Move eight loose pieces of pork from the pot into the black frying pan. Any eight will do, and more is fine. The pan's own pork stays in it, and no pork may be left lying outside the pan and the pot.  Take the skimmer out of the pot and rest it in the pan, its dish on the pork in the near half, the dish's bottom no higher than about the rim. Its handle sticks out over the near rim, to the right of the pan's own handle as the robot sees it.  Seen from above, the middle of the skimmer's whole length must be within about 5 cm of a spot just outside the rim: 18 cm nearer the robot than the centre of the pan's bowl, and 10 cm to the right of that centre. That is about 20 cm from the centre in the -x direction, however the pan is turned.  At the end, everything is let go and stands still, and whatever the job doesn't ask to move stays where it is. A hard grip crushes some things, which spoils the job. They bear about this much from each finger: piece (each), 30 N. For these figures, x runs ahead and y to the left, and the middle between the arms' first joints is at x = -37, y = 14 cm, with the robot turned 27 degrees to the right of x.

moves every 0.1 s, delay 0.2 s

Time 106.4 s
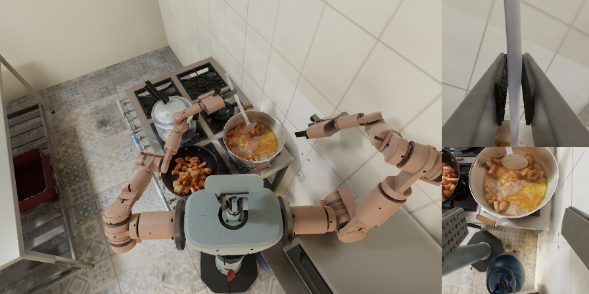C559 R593732413461582541581510558082e608625323 L517740483588492546540462416010e430750377

hold
L500499500502499501491
L499498500504498502491
L498502500503498501491
L499506500503498501491
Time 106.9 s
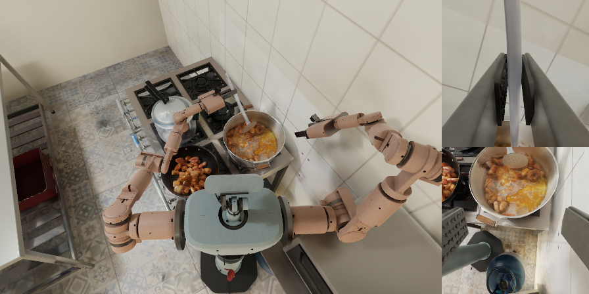C559 R593732413461582541581510558082e608625323 L518739483588492547542465416010e430751376

L500512500
L500518500
L500515500
L501512499
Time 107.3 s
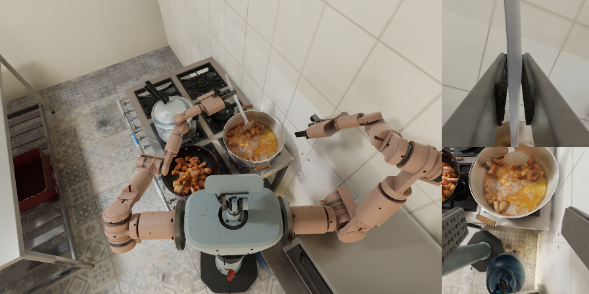C559 R593732413461582541581510558082e608625323 L517742484587492548544469416010e430753375

L502509494
L502507490
L504506484499501500491
L506505480
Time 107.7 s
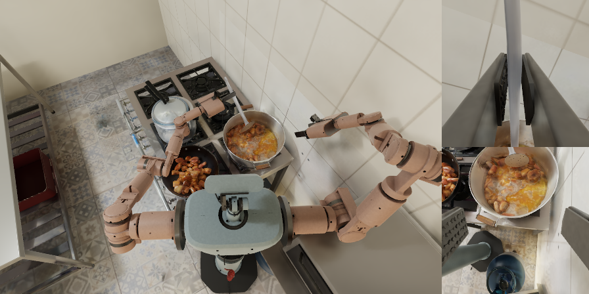C559 R593732413461582541581510558082e608625323 L516745483586489549544470416010e430756373

L511504478498503502491
L514503478498505503491e489505498
L517502479496508503491e492495505
L519503480495510503491
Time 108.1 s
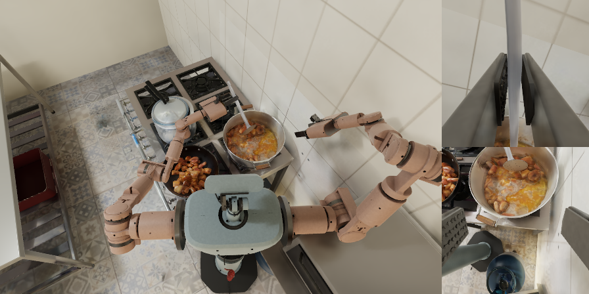C559 R593732413461582541581510558082e608625323 L520744475588491546542472414011e429760370

L522501481494511503490
L525501481494511504490
L522501484494510504488
L519502487495508504487
